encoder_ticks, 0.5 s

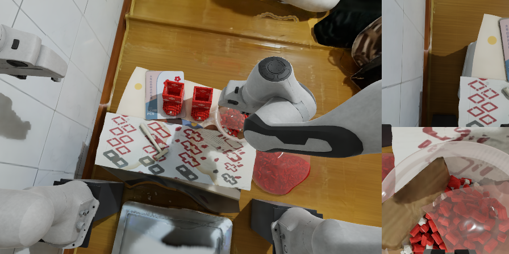R joints -16 10 45 -148 -19 153 -79, 370 -173 110, -1 -3 -100, 17 99 -3, 7. L joints 1 -39 1 -158 0 120 45, 331 408 313, 2 -1 -100, 3 -100 1, 78. Camera 114 -10 806, 25 3 -97, 11 -99 0
1871,2165,2558,360,1831,3792,1144,7,2060,1600,2054,247,2044,3413,2556,78

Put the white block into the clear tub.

1890,2247,2448,348,1686,3878,1182,5,2060,1600,2054,247,2044,3413,2556,78
